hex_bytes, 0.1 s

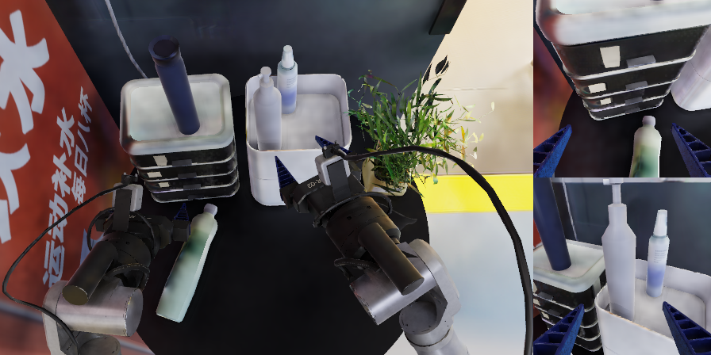R 54 701 349, -47 22 85, 88 0 48, 81. L -217 819 291, 11 59 80, 99 -2 -12, 103. Camera 1059, 0 92 39, 100 0 0

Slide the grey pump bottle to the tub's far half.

80E7FE80A80080080038F800800800800800800000
